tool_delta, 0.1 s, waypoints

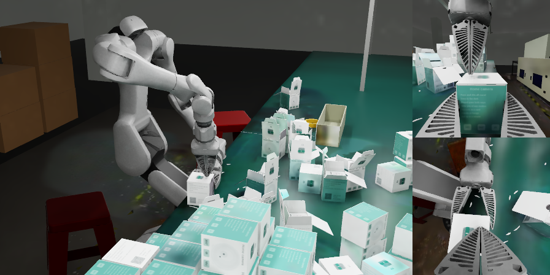R 3 741 1633, 4 95 31, 99 0 -13, 0. L -16 801 1658, -22 7 -97, -98 0 22, 97. Camera 861, 0 34 94, 100 0 0

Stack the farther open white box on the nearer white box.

R511505459500500500502 L500500500500500500497
